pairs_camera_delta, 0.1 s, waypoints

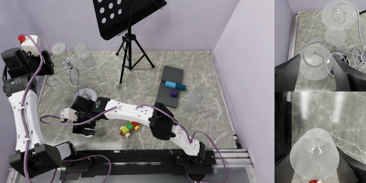R -255 175 885, -60 48 64, -13 -84 52, 67. L -408 -124 789, -5 -57 82, 100 1 7, 63. Camera 966, 2 -52 -85

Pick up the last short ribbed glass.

R: position x=+0 y=+0 z=+0 rotation rx=-0.1 ry=-0.5 rz=+0.1 grip=-18 | L: position x=+1 y=+0 z=+0 rotation rx=-0.2 ry=+0.3 rz=+0.4 grip=-16
